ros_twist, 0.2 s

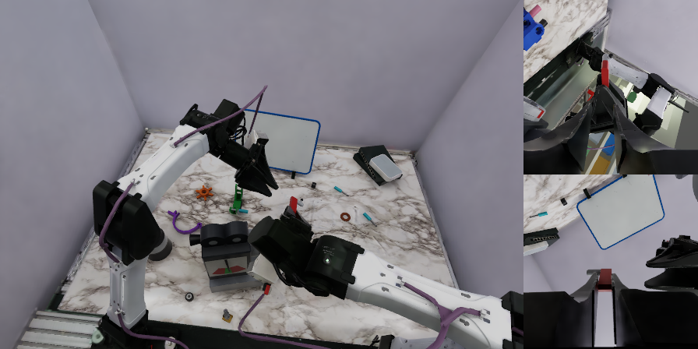R 255 -47 258, 76 16 -63, 18 88 44, 15. L 313 3 286, -18 -87 -46, 15 -49 86, 24. Camera -77 5 810, 63 4 -78, 9 -100 3

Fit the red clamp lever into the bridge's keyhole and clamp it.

right_twist: {linear: {x: 0.000, y: 0.001, z: 0.019}, angular: {x: 0.01, y: 0.00, z: 0.01}}
right_gripper: {position: 0.003}
left_twist: {linear: {x: 0.000, y: 0.000, z: 0.001}, angular: {x: 0.00, y: -0.01, z: 0.00}}
left_gripper: {position: 0.024}
